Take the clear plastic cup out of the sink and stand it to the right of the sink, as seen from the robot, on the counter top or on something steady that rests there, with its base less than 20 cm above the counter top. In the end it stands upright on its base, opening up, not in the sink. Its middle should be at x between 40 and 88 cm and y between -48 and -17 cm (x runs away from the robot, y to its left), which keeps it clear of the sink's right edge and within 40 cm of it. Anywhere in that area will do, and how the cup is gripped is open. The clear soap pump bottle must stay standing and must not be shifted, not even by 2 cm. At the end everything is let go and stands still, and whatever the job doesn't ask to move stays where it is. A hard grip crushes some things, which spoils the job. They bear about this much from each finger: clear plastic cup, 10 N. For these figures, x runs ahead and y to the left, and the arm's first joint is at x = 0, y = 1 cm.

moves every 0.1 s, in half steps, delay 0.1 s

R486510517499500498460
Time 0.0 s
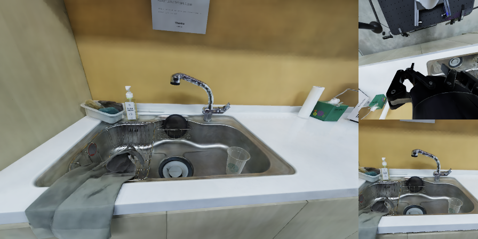C527 R615516283502599512401500514088e593451157

R471518535499498498460
R454528557499496496460
R442536573498498494465
R445536570496498495475
R444538572496498495485
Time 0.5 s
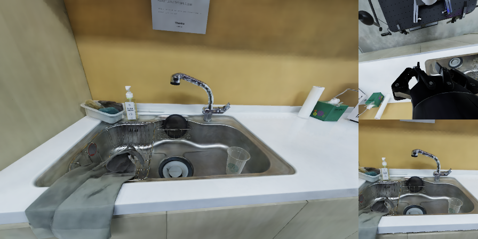C527 R609520289505599511401504510051e594448162

R445536576496498495495
R442534581496498495500
R453524568
R452526570496500495500
R451528575498498494500
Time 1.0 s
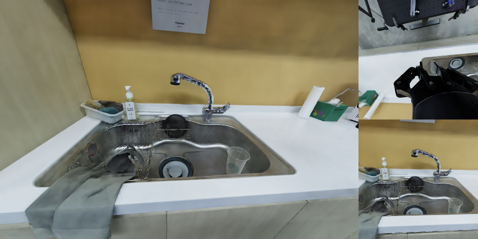C527 R600527299509599509401509507040e594441175

R444532581498498492500
R455526567498498492500
R456530571498498492500
R457532575497498490500
R452536580497496488500
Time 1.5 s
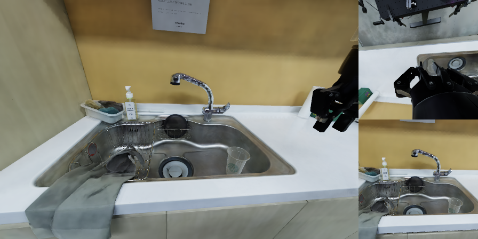C527 R591533309512599508401512503040e593437188

R462530569497498488500
R458534572497496488500
R457538575499496488500
R452544580499496488500
R461536567499498490500
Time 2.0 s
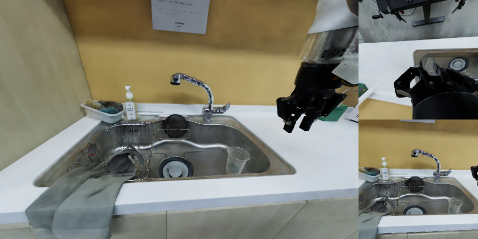C527 R583540319519598506402519499040e591436203

R460540570499496490500
R457542575499496490500
R452548578499496488500
R459540566500498492500
R459546568500498492500
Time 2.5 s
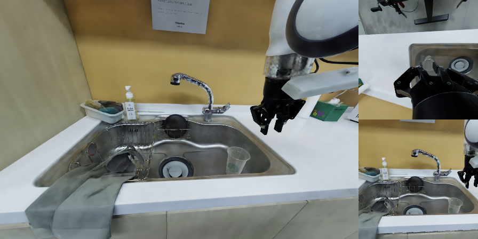C527 R576548328524597505403525495040e589437219

R460550570500496492500
R455558575499496490500
R462548563500498492500
R461554561500498492500
R463560561500498492500
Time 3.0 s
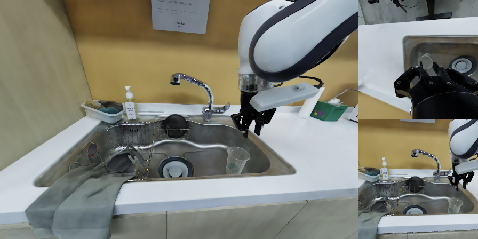C527 R569558337529596504405529491040e587441234

R462566563500498492500
R468554555500500494500
R471560552
R476560546503500495500
R479560543
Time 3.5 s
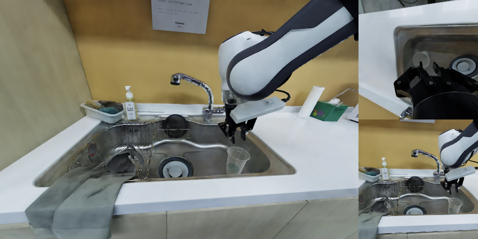C527 R563568343531595503406532488040e585447246

R481556541503500495500
R487538535
R492532531
R496526528
R497524526506502498500
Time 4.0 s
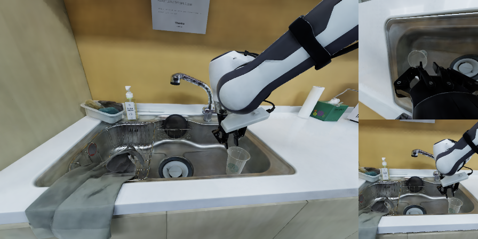C527 R560578347533594502407533487040e583453254

R496522522506502498500
R498520521506502498500
R497520520
R498518521
R498518521
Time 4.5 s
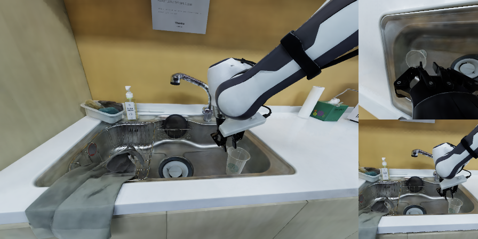C527 R560583348533594502406533487040e583455257

R497514520
R497508520
R499502519
R499500519
R499498519
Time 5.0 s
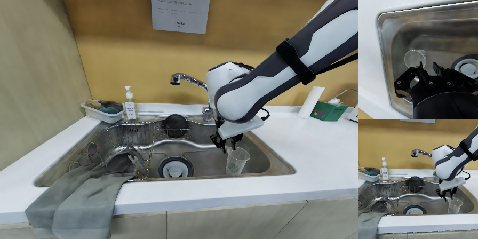C527 R560585348533594502406533487040e582456258

R499498517
R498500515
R498502509
R499502504
hold
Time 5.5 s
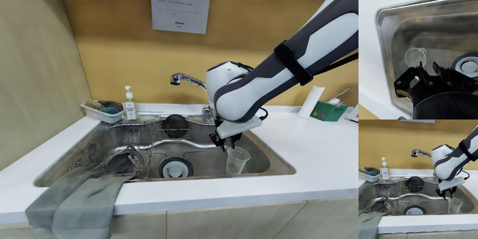C527 R559585350534594504407534488040e582457258

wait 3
R508512498
R516526497
R524550497
R530568496
R529574494
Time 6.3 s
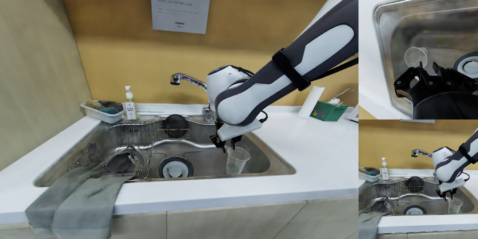C527 R561588351534594505407534489040e582458260

R525572493
R519554493
R514540492
R509520493500500500468
R505506494500500500468
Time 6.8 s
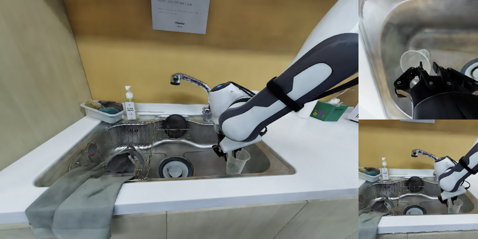C527 R566601351534594504407534488039e582463265

R503500495500500500470
R501498496500500500480
R501498496500500500490
R501498496
R501498496
